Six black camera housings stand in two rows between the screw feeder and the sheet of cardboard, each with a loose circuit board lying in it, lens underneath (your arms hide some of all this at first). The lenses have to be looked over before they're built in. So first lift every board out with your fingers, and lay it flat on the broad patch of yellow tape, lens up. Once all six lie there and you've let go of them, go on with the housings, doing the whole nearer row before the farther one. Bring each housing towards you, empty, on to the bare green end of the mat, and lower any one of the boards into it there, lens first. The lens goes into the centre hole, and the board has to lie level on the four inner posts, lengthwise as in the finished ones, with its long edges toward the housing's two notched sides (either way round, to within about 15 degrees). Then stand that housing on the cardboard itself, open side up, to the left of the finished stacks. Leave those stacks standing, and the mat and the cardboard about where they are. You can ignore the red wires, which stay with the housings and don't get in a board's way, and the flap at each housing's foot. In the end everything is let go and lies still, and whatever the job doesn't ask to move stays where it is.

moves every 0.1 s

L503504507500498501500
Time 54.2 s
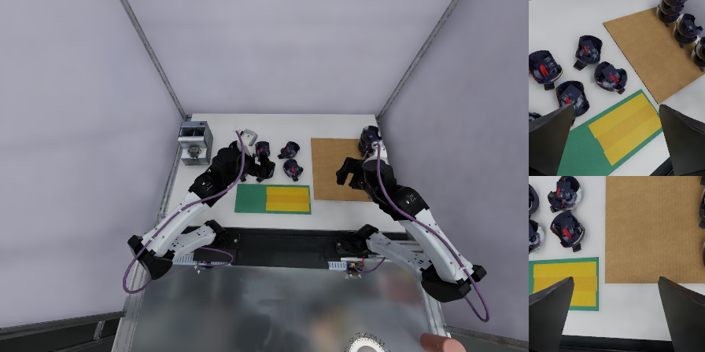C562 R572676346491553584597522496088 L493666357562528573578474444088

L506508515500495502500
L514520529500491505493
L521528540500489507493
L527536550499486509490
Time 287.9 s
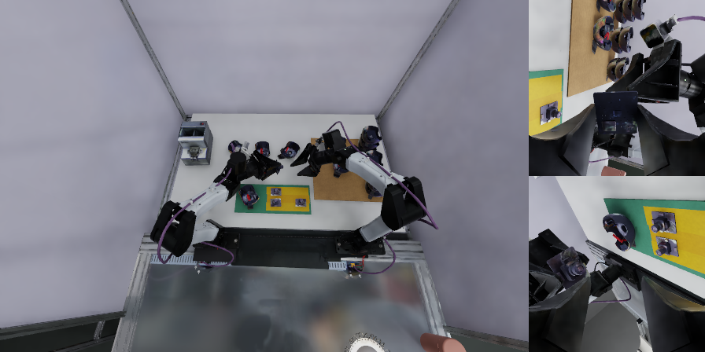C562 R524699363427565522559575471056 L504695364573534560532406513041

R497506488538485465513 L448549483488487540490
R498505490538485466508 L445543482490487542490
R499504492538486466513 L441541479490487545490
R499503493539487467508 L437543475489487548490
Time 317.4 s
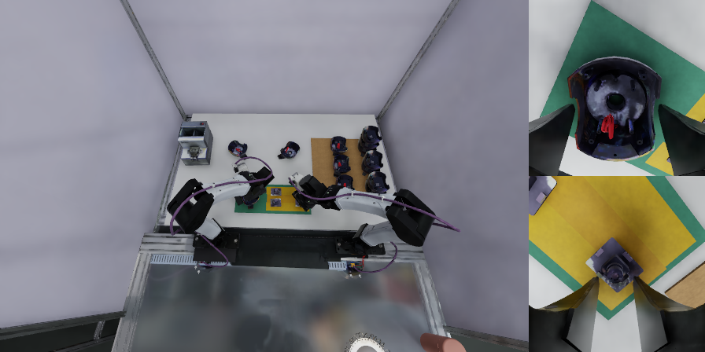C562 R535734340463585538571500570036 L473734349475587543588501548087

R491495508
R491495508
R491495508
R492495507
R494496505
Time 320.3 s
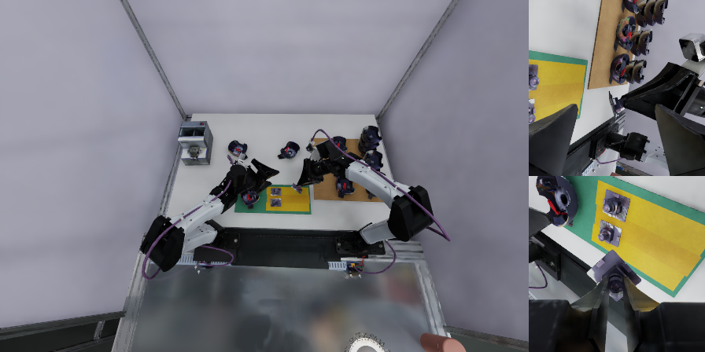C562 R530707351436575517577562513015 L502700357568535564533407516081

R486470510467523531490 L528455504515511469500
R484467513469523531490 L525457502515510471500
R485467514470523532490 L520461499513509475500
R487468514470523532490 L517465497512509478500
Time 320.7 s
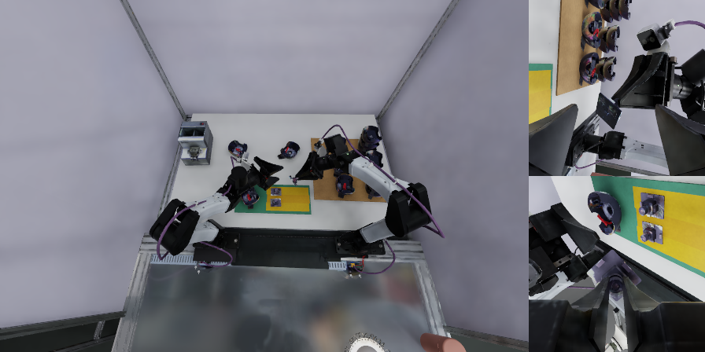C562 R527699357423562516558578476015 L508696360575517563513402511081

R489474512469522530490 L513468495511508483500
R492478509469521528490 L511473493510508486500
R493480507473517525490 L509478492509508490500
R495483506478514521490 L507483491507507492500
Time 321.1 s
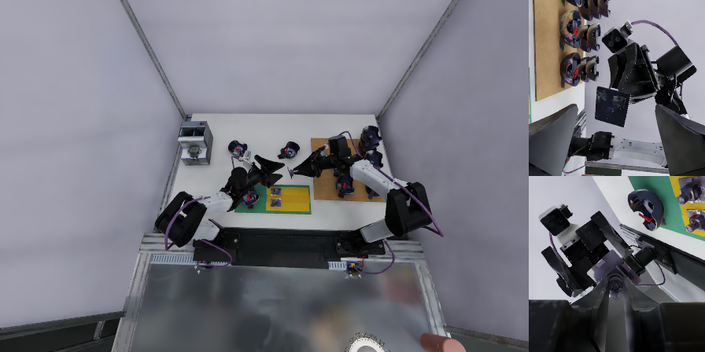C562 R524695360415548519531577445015 L510693361577508563504400507081

R497485503484510517490 L506486491507507494500
R499487501488508513490 L505487491506506495500
R500491498492505510490 L504489491506506496500
R501493496494503507490 L504490491505506497500
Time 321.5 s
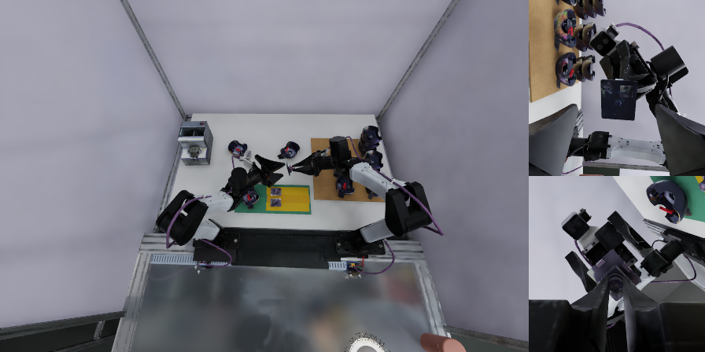C562 R523693362412542522519572434015 L510692361578506562502400506081

R502494495497501505490 L504491491505506497500
R502494494498500504490 L503491492505505497500
R503495493499499504490 L502493494504504498500
R503496493500499504490 L501495497503502498500
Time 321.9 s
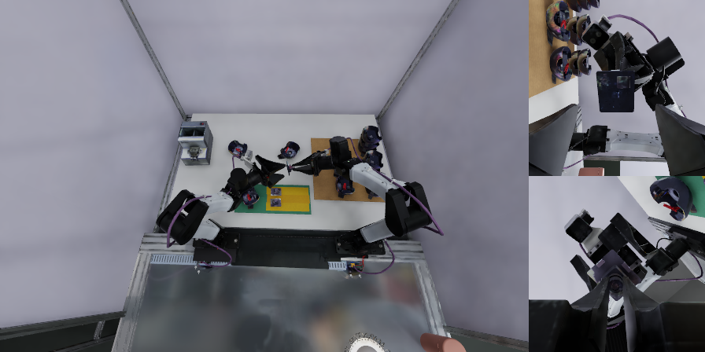C562 R523692362411541522516571431015 L511690359581502559500400503081

R502496494500499503490 L501496499
R501496496
R500496498
hold
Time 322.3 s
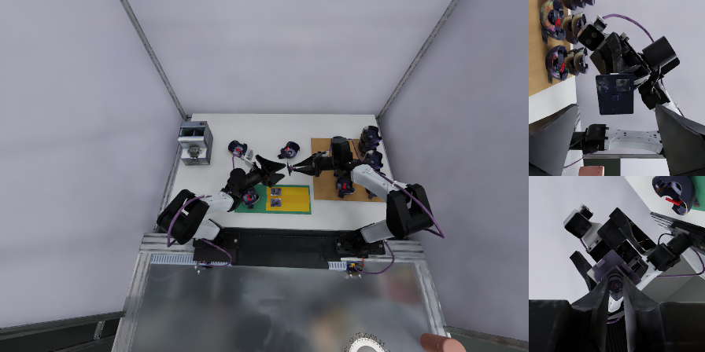C562 R524691361410539521515572432015 L512689358581500558499400501081

L499502501
R500502500
R500502500
R500502500
R500502500
R501502500
R500502500
hold
L507500503500501501500
L514499504500502501500
L519499506500503501500
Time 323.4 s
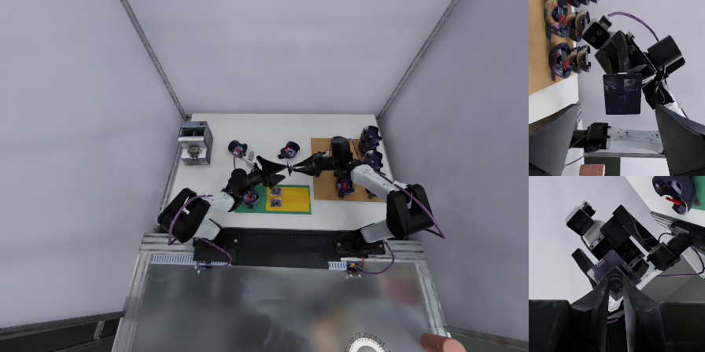C562 R524691361410539521515572432015 L513692358582503557501400504081

L521493508501504500500
L517487509503502499500
L513486508503502498500
L509487505503501498500
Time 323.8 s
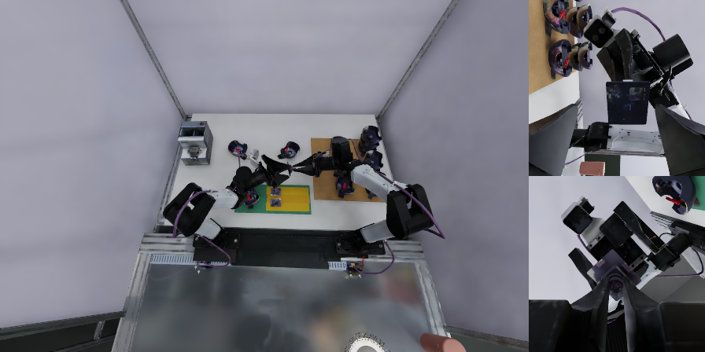C562 R524691361410539521515572432015 L517692359584504555502400505081

L507489506
L505487505503500498500
L505486505503500498500
L505486505503500498500
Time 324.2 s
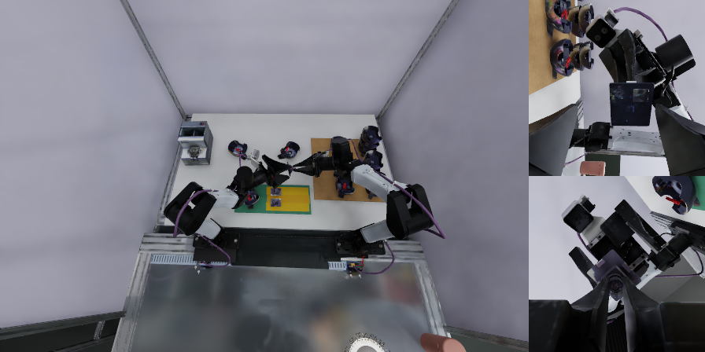C562 R524691361410539521515572432015 L517693359584504554502400505081

L505486505503500498500
L504487505503500498500
L502494503
hold
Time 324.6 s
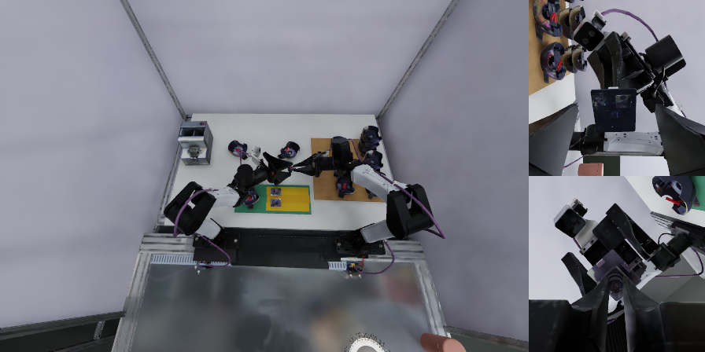C562 R524691361410539521515572432015 L518689360584501554500400502081

hold
hold
L500501500500500501460
L500501500500500501460
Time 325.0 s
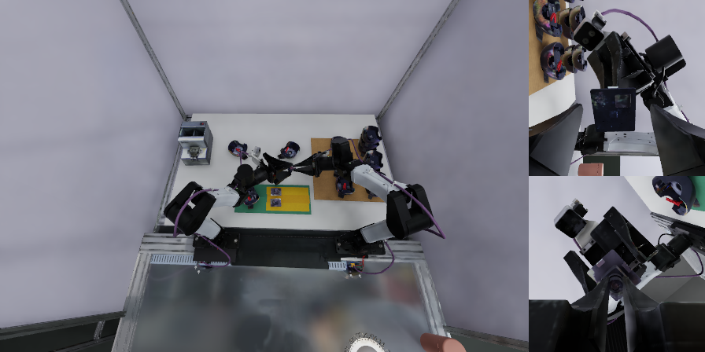C562 R524691361410539521515572432015 L518689360584501554500400502056

L500501500500500501460
L500500500500500500485
L500499500500500500488
L500499500500500500488
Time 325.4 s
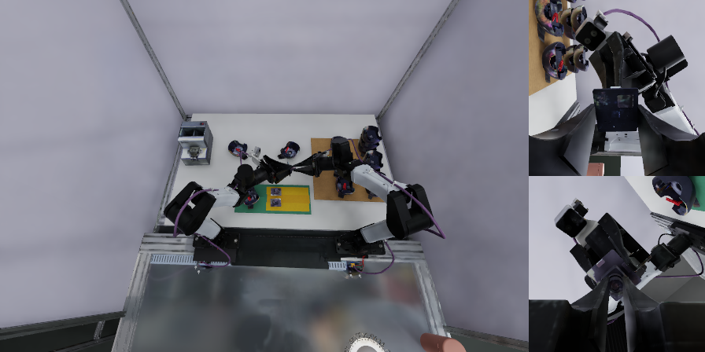C562 R524691361410539521515572432015 L518690360584502554500400503040

L500499500500500500488
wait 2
R500500500500500500518
R501500500500500500518
R500500500500500500517
hold
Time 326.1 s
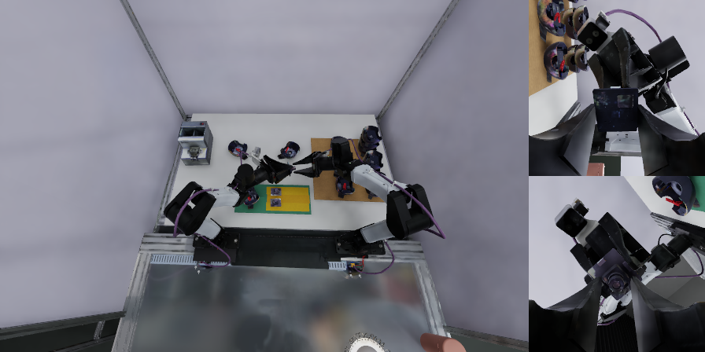C562 R524691361410539521515572432031 L518690360584503554501400503040

L499498500
L500497500
L500497500
R510502500 L492501498500500501490
R520504500499499498500 L484505496498500503490
R520508498507496491506 L477512495496498509490
R515510494514491484506 L473521494494496515490
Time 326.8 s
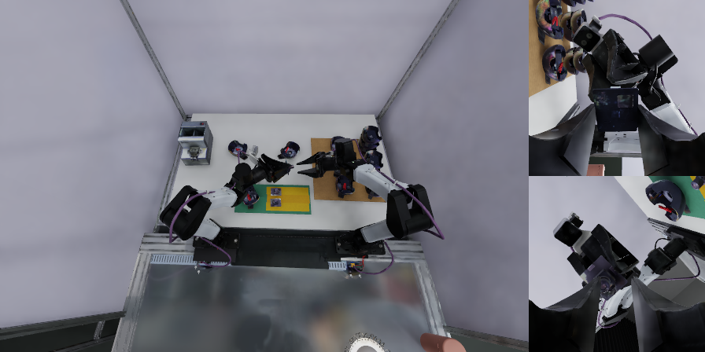C562 R529695362413543522517570431035 L515687361583503556502400501040

R502507490524485477512 L471533490491496521490
R496504492532483472508 L471544488488495525490
R491504491536481469513 L468550490486493529490
R492508490536481468508 L465551491486492531490
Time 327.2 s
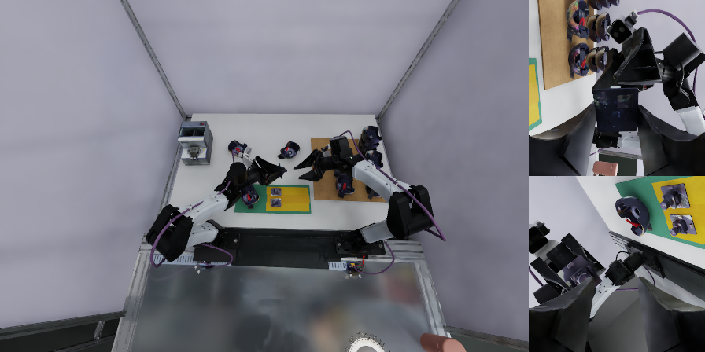C562 R527698358421558520544577454049 L508691357579519558519402506040

R494507492537482467513 L462549492486491533490
R496505496538483467508 L459544493487490534490
R496503498539483467513 L454545491487489537490
R496501500539483467508 L449547489487488540490
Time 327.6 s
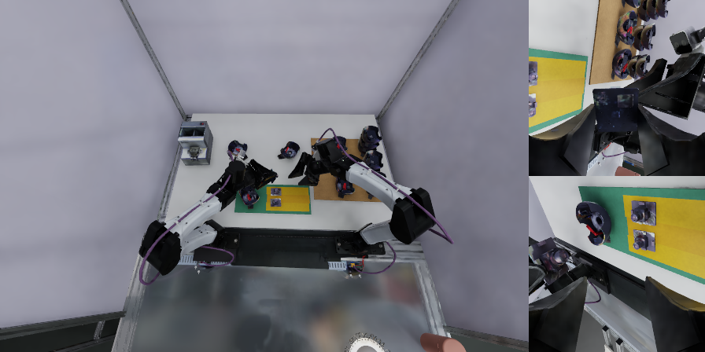C562 R523702353436572526572568488063 L499697355565544562544412516040

R496500502539484468513 L443549487486486544490
R496498504539484468508 L439549485486486546490
R496496505539485469512 L438547484486486546490
R495493506538485470507 L438545483486486546490
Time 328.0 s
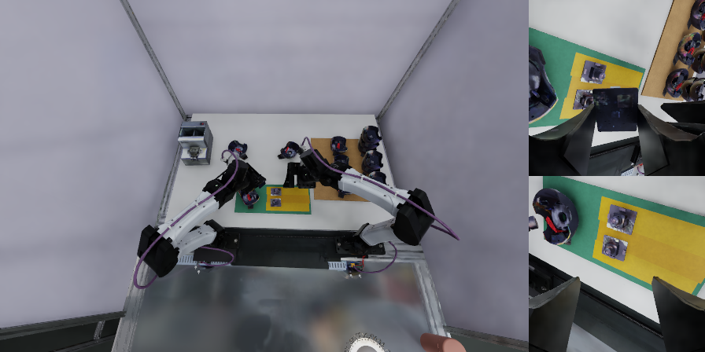C562 R520707348451579538587543523077 L486705353536568563570435530040

R495491507535487475510 L446543485486488542490
R495490509531489478506 L454542487486490537490
R496489511525493484506 L465540490486493531490
R496490512520495488500 L473538493486495525490
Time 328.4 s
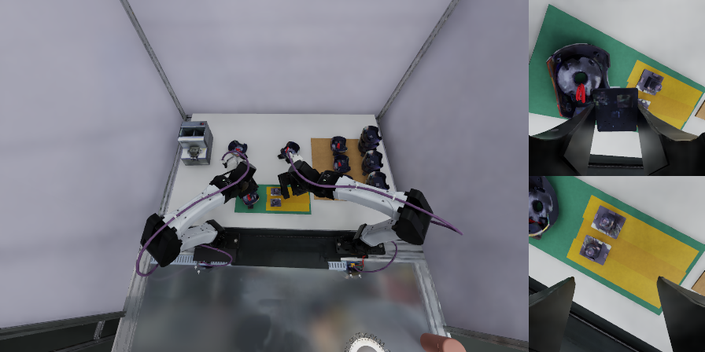C562 R519708345461578550588516544086 L477715350509583556584464541040

R495490512515497493500 L481536495486497521490
R494491511511498496500 L486536496486498518490
R493492511509499498500 L489531496488498515490
R493492510507500499500 L490526496489498513490
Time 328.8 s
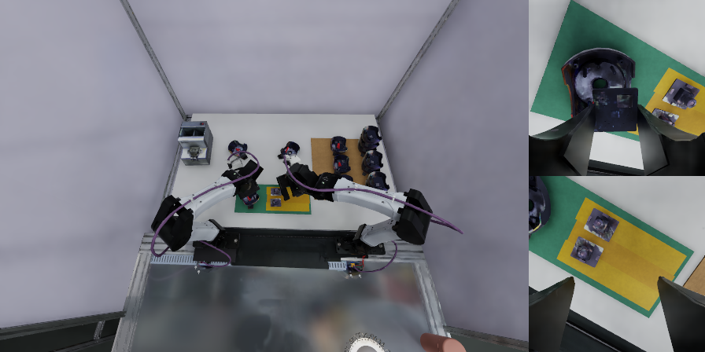C562 R520707346464576554588509547086 L475724350496589545587481545040

R492492510506500500500 L490518496492498510490
R492492509506501501500 L491513496494498509490
R492492509505500501500 L490510495496498507490
R492491508505500501500 L490508494496498507490
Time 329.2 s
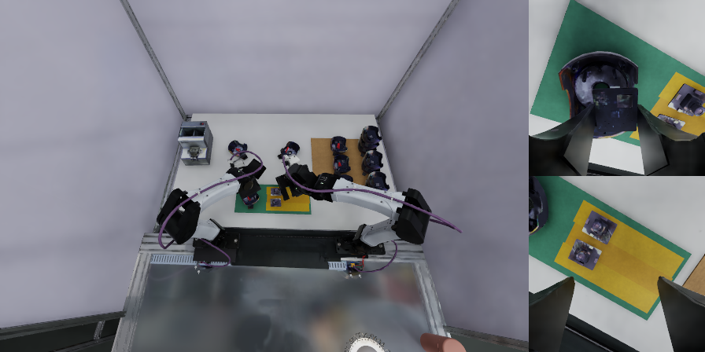C562 R519708346465575555588506547086 L476727350493591542588485546040

R493491507504500502500 L489507494497498506490
R495492505503500502500 L489507494497498506490
R497495502 L489507494497498506490
L489507493497498506490
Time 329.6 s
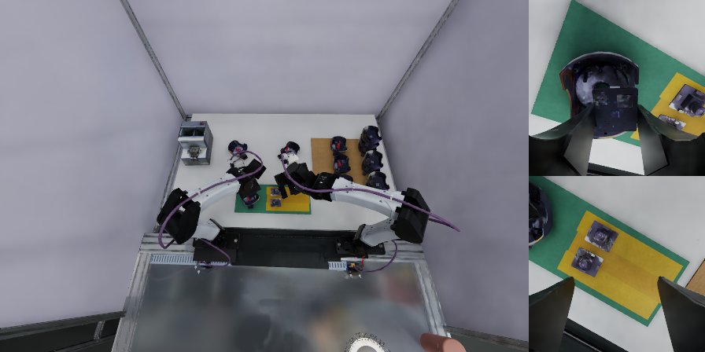C562 R518706348464573558588506547086 L475727350492591542588486546040

L490507494497499505490
L492506494497499504490
L495504496498499503490
L496503497
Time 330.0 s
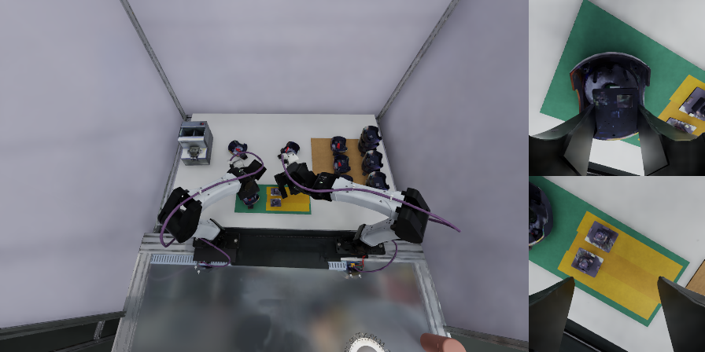C562 R518706348464573558588506547086 L473728349488591539588491547040

L498502498
hold
hold
hold
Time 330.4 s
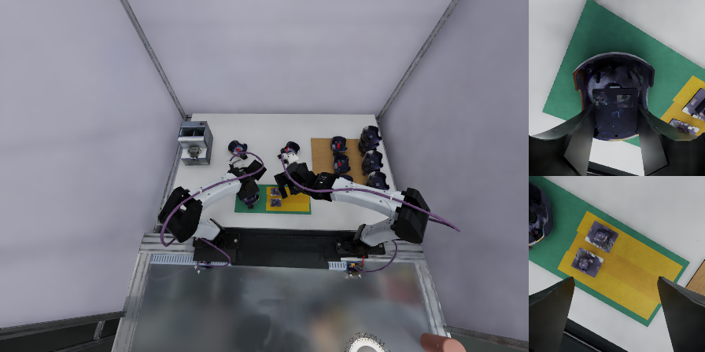C562 R518706348464573558588506547086 L473728349487591539588492547040

L500504500498501501490
L499508500497501502490
L498509500496502503490
L499507501497502503490
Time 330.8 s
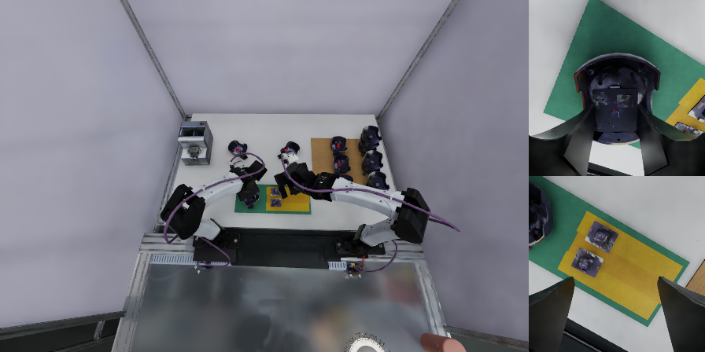C562 R518706348464573558588506547086 L472730348485592536588496547040

L500503502
L501500503
L501499504
L501498504
L501498504
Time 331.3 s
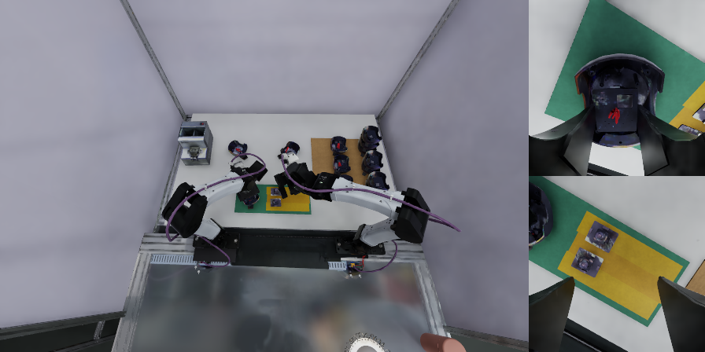C562 R518706348464573558588506547086 L472731348484592535588497547040

L501498504
L502500503500501500490
L503502504499501500490
L503504504498500501490
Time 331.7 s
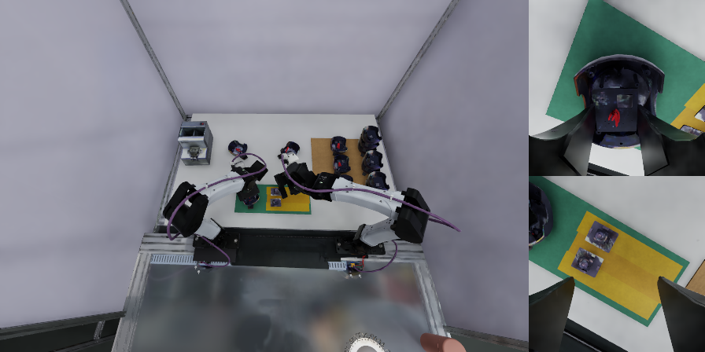C562 R518706348464573558588506548086 L472732348484592534589499545040

L503506503
L502504502498499500490
L501504501
L501502501
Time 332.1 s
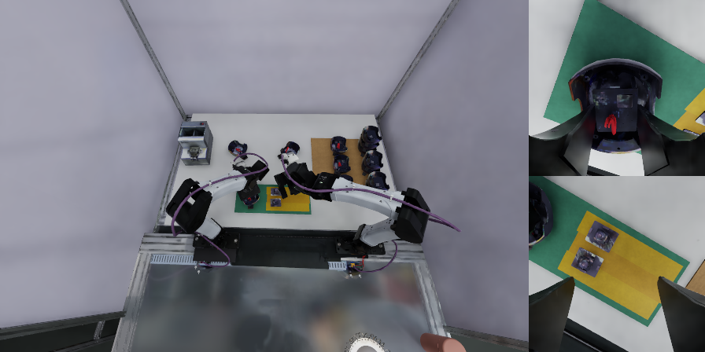C562 R518706348464573558588506548086 L473733349483593533589501545040

L501502501
hold
hold
hold
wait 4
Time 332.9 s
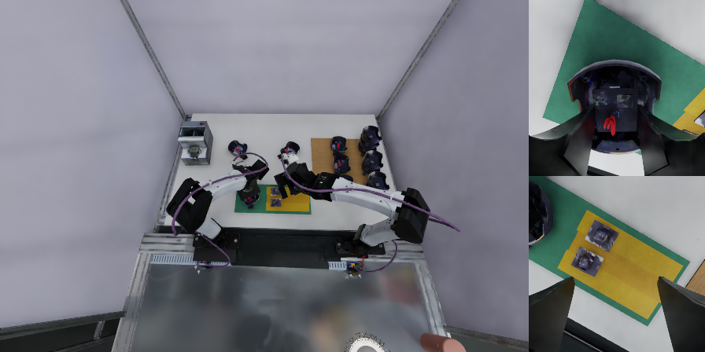C562 R518706348464573558588506548086 L473733349483593533589501545040

hold
hold
L500501499500500500514
L500501499500500500510
L500501499500500500509
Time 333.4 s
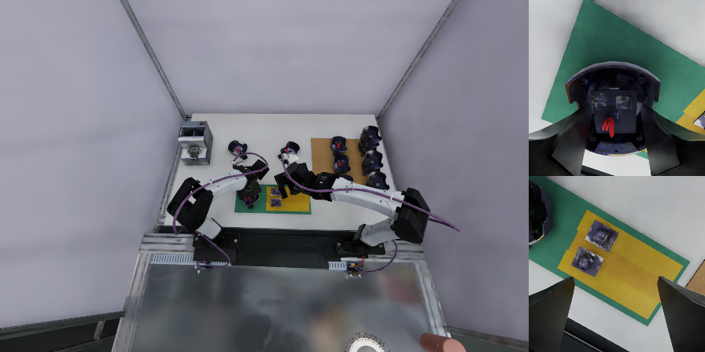C562 R518706348464573558588506548086 L473734350483593533589500546051

hold
L499499498
L499499498
L499499498
L499499498
L499492497502500498500
L498485497505500496500
L497472496509500493500
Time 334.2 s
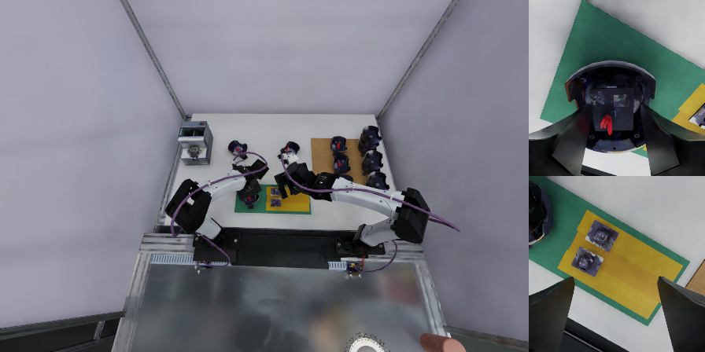C562 R518706348464573558588506548086 L473731350485592536589496546051

L494465493511500491500
L489458494508498495500
L484455495504497500500
L461464504502487506510
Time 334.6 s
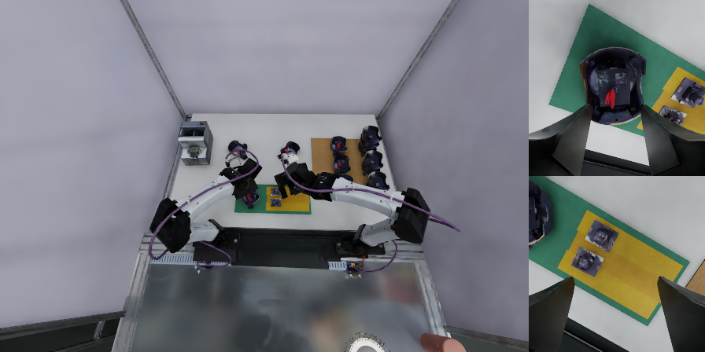C562 R518706348464573558588506548086 L471719349492589544588485546051

L441469515504478509510
R492502501 L420476520507471511517
R484504502500501501500 L412478520508469513510
R465511503 L413478521509470514516
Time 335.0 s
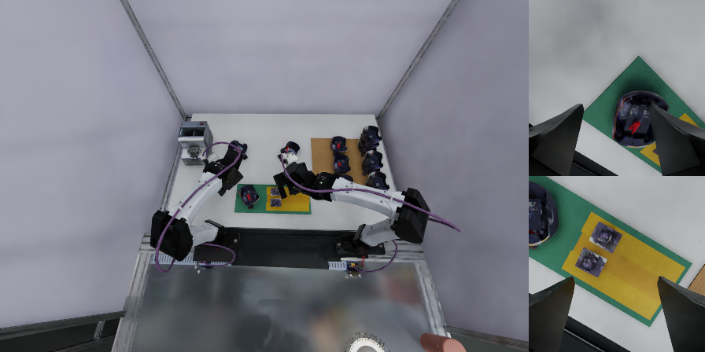C562 R515704347462572558587507549086 L450713354472586542570488571070

R449521505 L415478521508472515510
R435531507500503498500 L426479520507476514513
R428534508500504498500 L436479521507480512507
R428531509501505500500 L454482520506486510507
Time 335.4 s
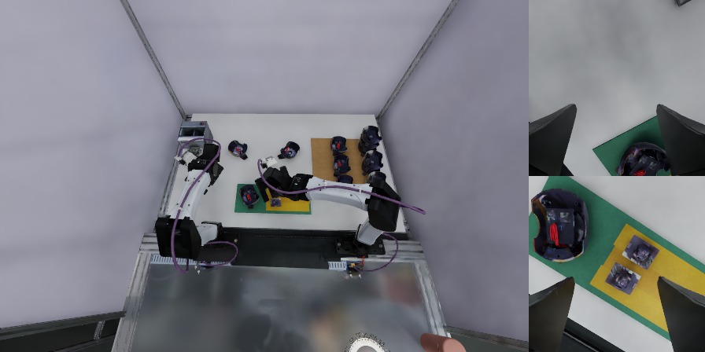C562 R496712346462575555586506551086 L428709357453581535548491587084

R430527511502505501500 L465486517505490508500
R442524510502505501500 L477488514504495507500
R453523510502505500500 L483488513504497506500
R469521508502505499500 L488489512503498505500
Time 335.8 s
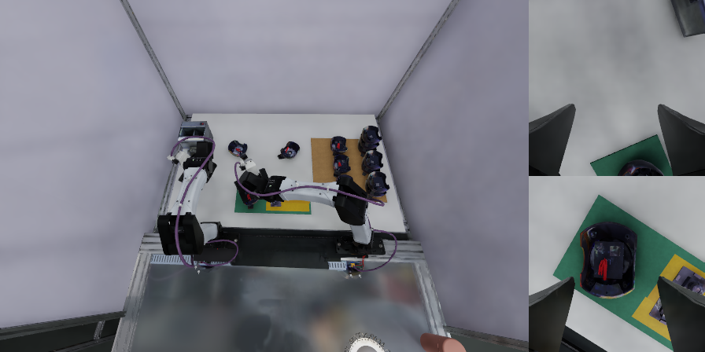C562 R476716347460573555585508551086 L422709359448579532542491590086

R479519507501505498500 L491490511503499505500
R490518506501505497500 L493490510503500504500
R495517506501504496500 L494491509503500504500
R501517505501504496500 L494491509503500504500
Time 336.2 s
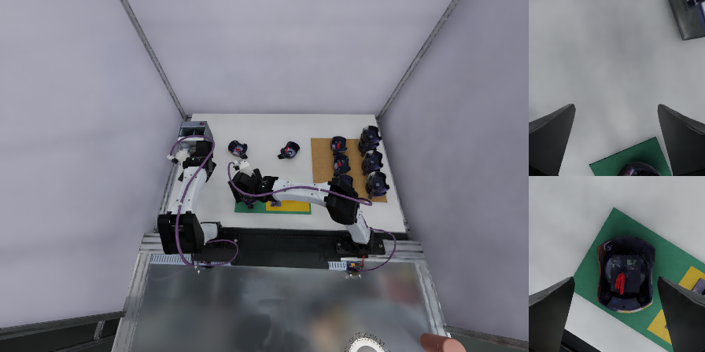C562 R470717348459572556586509550086 L421708359447578532541491591086

R504518504500504495500 L494491509503500504500
R505518503500504496500 L494492508502500503500
R505517503500503496500 L496494506
R504518503501503496500 L498498502
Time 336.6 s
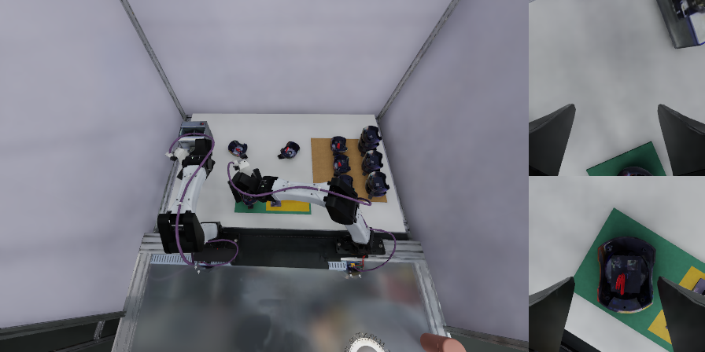C562 R470717348460572556586509550086 L420706361445576534542490590086

R505518504501503496500 L500500500
R504517503500503496500
R503513502500502497500
R502507501
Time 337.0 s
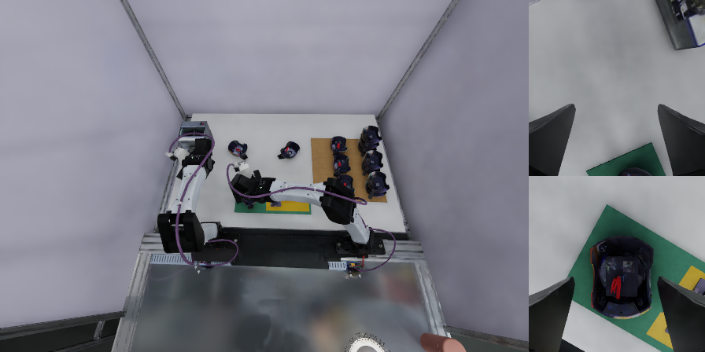C562 R471721349463573557587506548086 L419706361444576534542490590086

hold
R501498500
R501498500
R501498500
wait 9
R502505498499500499500
R504511497499500497500
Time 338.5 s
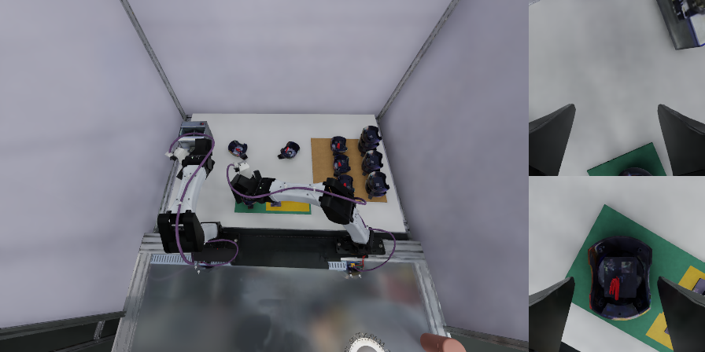C562 R471722349464573558588505548086 L419706361444576533542491590086

R504518497498499496500
R503524497498499495500
R502529498498499494500
R501534498497500493500
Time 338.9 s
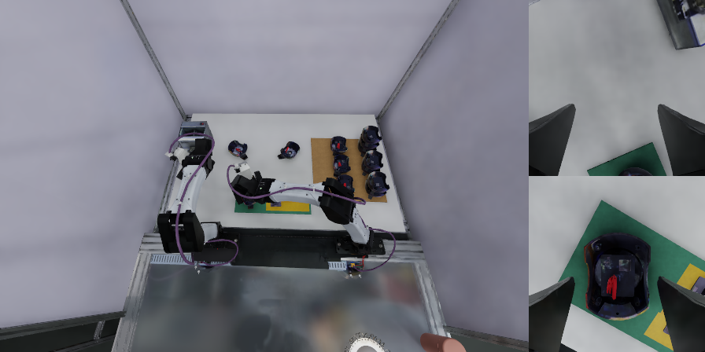C562 R472724349466574557588504548086 L419706361444576533542491590086

R501537498497500493500
R500535498497500493500
R499526499498499495500
R498518499499500497500
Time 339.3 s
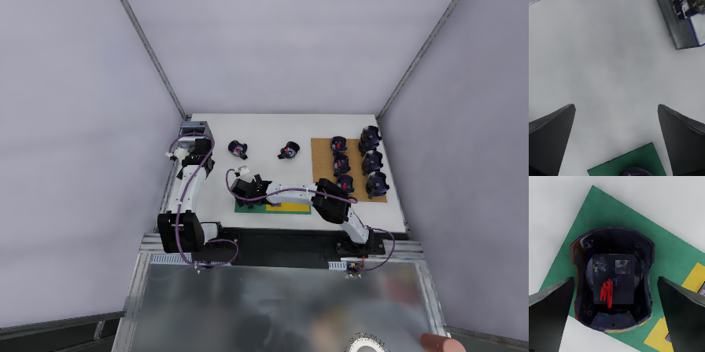C562 R473732348470577556588500548086 L419706361444576533542491590086

R497513500
R497511500
R497511500
R497511500
R497511500
R497511500
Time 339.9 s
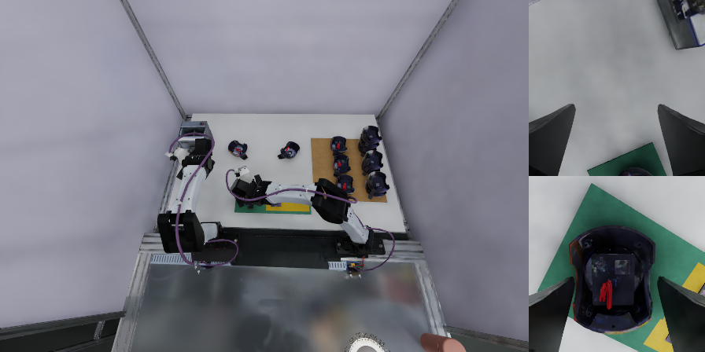C562 R473733348471578555588499548086 L419706361444576533542491590086

R496509500
R496504500
R495497501
R495493501
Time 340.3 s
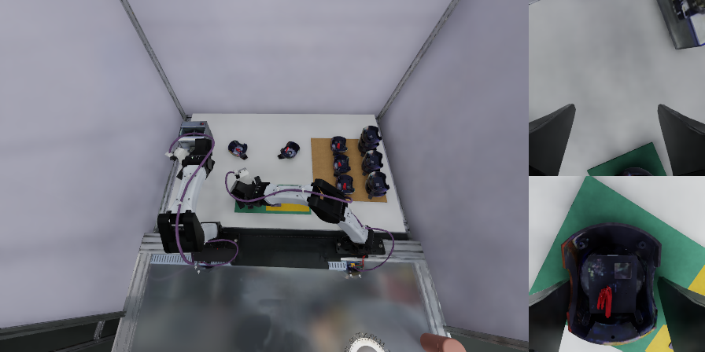C562 R473736348472579555588498548086 L419706361445576533542491590086

R496493500
R498495500
R499497500
R500497500
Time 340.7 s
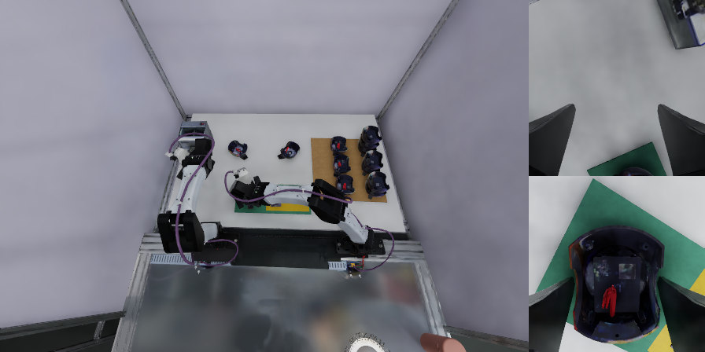C562 R472735348471578555588499548086 L420706361445576533542491590086

R500497501
R500497501
R500498501
R500498501
R500498501
R500498501
R500498501
R500498501
R500498500
R500498500
hold
R500498500500500500477
R500498501500500500477
R500498501500500500483
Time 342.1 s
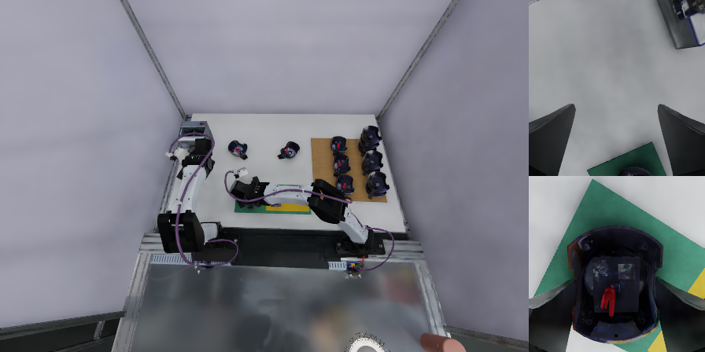C562 R472735348471578555588499548076 L420706361445576533542491590086

R500498500500499500489
R500498500500499500489
R500499500500499500489
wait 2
R502491499499500499490
R504484499499500498490
R504466498
R505452498
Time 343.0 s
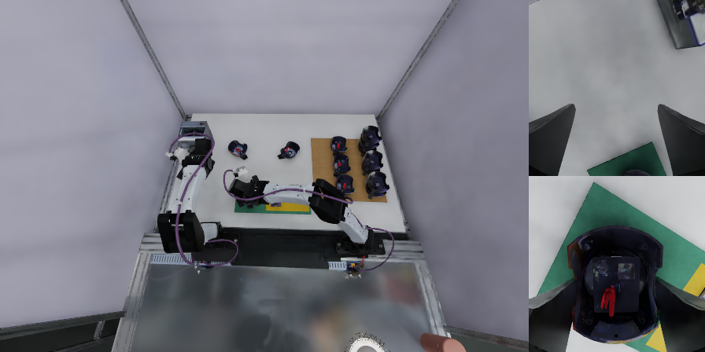C562 R472731348472579555588498548076 L420706361445576533542491590086

R508441502
R511434507500501501490
R532452522500504501490 L504501508
R552474536500507500490 L509503517501499501500
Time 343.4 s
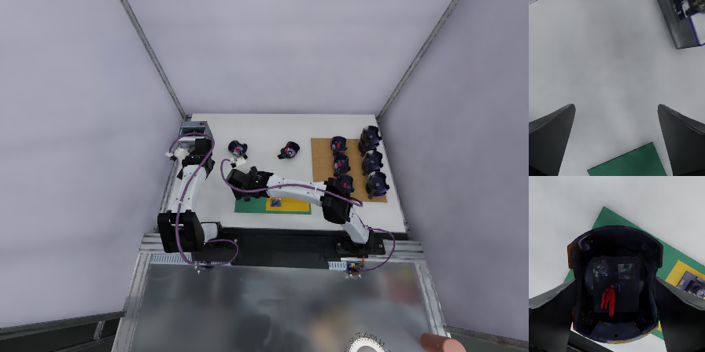C562 R473713351469576557589501546076 L420707361445577532542492591086

R573496549498510497490 L521505536
R579509556498511496490 L531504553503499501500
R574512554498510498490 L537502568504498502500
R568511550498508500490 L539503573505496502500
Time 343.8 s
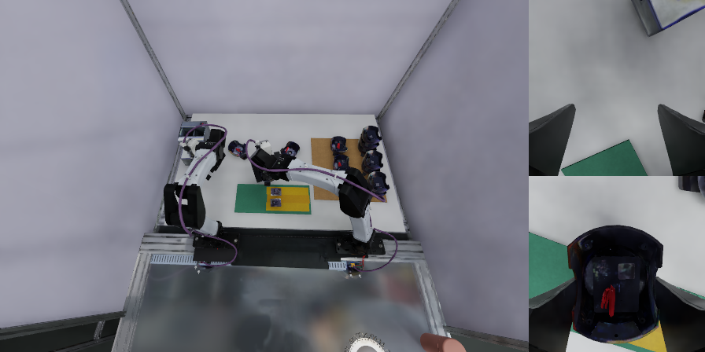C562 R498712369482578560595498532076 L430711377447579532545494589086

R564508547499507501490 L539503573505495502500
R563505549499506502490 L540504570504495503500
R564505549500507502490 L538504566503495503500
R565506549499506501490 L536504564502496503500
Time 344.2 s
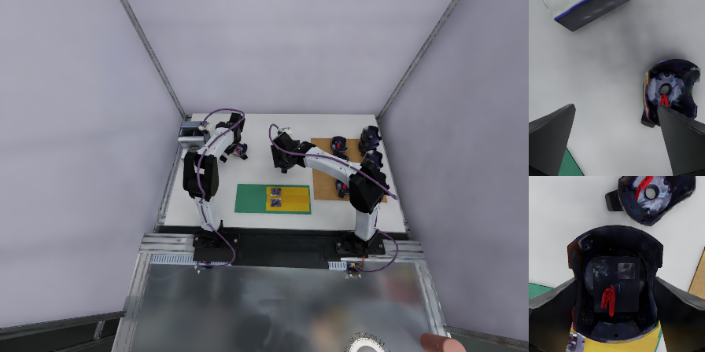C562 R519712386489578562598499520076 L445715401447578533544491589086

R565508548499506501490 L529508552502496503500
R565508548499506501490 L523511542502497504500
R564509547499506501490 L514513525501497504500
R564511548499506501490 L508511517500498504500
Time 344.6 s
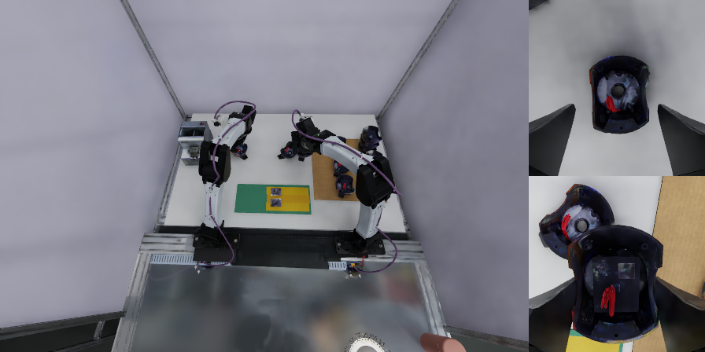C562 R541712401497578562600499507076 L453721416447578534543490590086

R560511551499506501490 L503506509501498504500
R557512555499506501490 L500501506501498504500
R547523549500505501490 L499497503501498504500
R538532540500503501490 L499495503502499504500
